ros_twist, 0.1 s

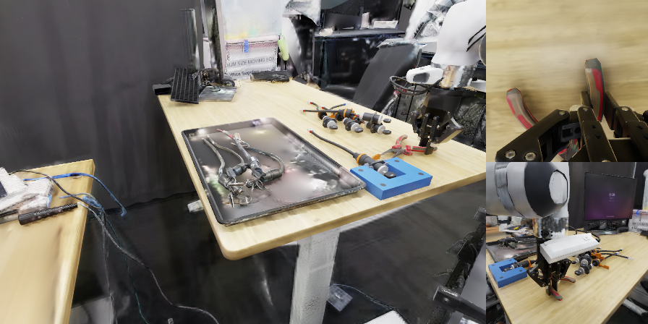R 372 -261 16, 0 0 -100, -91 42 0, 19. Camera 206 534 346, 66 -58 -48, -67 -74 -3

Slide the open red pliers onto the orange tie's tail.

twist: {linear: {x: 0.001, y: 0.005, z: 0.001}, angular: {x: 0.04, y: 0.01, z: 0.05}}
gripper: {position: 0.000}
